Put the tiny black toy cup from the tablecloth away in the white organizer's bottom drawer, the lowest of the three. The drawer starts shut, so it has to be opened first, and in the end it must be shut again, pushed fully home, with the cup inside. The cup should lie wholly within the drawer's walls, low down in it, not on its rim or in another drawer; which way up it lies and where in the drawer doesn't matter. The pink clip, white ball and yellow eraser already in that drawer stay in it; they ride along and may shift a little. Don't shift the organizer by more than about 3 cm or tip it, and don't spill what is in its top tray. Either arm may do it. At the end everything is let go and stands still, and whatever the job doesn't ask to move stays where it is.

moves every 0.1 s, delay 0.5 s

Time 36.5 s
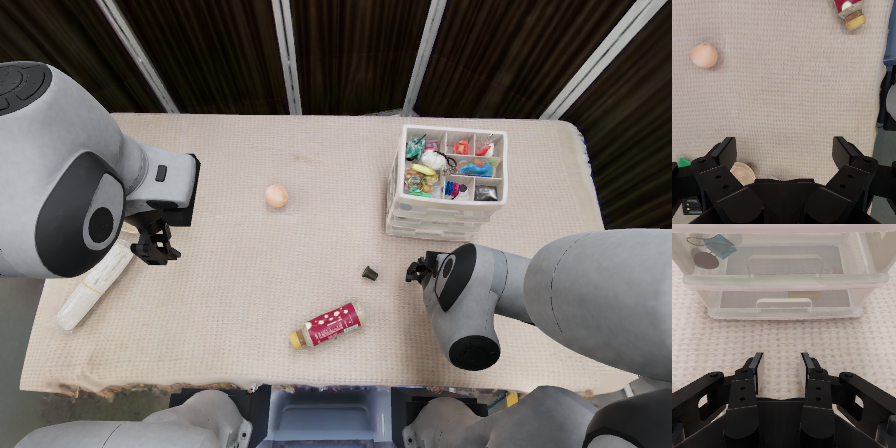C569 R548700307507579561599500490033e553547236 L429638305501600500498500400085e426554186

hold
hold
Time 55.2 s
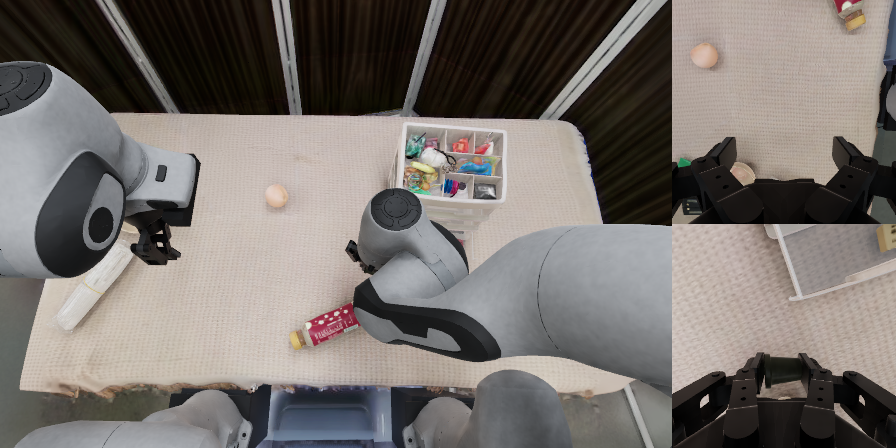C569 R514695301500600500590500456031e559548237 L429638305501600500498500400085e426554186

R516490511514484503490
R518488510515483505490
R517488507515482506490
R516487506515481506490
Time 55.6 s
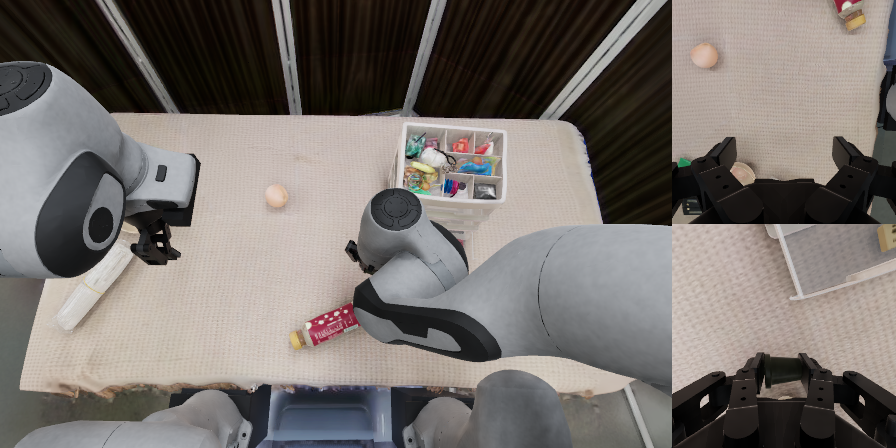C569 R514695301500600500590500456031e559548237 L429638305501600500498500400085e426554186

R515488505515481506490
R515489505515480505490
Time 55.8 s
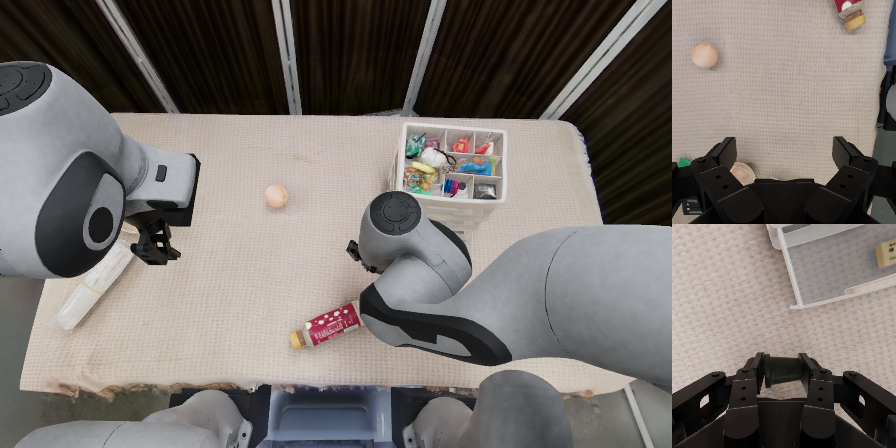C569 R516694303502600505593500463031e560548236 L429638305501600500498500400085e426554186

R515492504515480504490
R516494504515480503490
